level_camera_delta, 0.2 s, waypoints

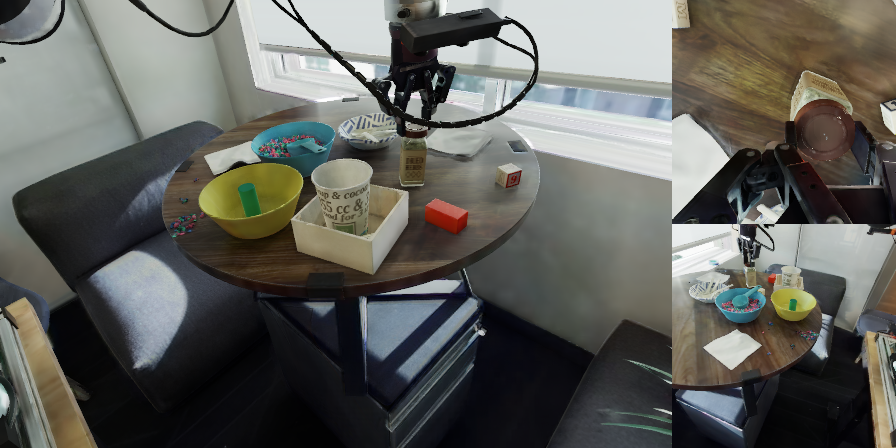R 105 272 632, 0 100 0, -94 0 -34, 45. Camera 383, -7 59 80, 99 11 0

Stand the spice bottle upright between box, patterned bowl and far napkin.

R498507501500500500460
